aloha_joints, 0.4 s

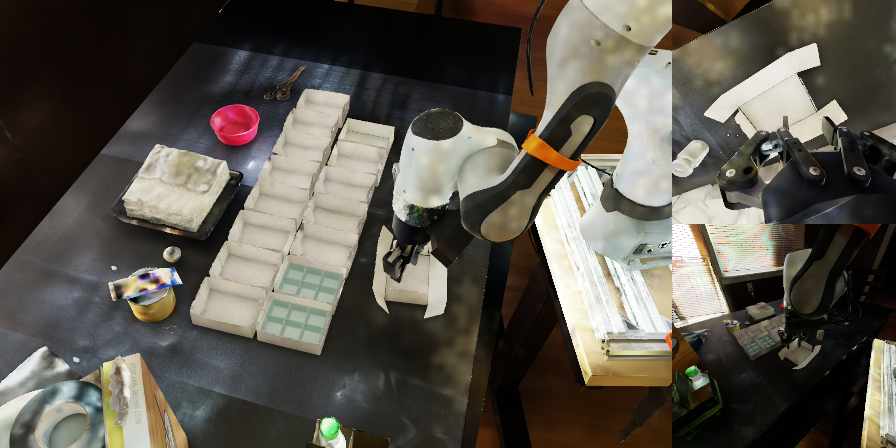R joints 54 15 -36 -147 22 159 39, 444 107 79, 3 0 -100, 64 77 2, 49. Camera 580 717 916, -1 -65 -76, -100 1 0
[0.944, 0.265, -0.634, -2.561, 0.377, 2.778, 0.681, 0.56]

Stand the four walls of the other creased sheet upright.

[0.960, 0.366, -0.730, -2.462, 0.514, 2.675, 1.396, 0.64]
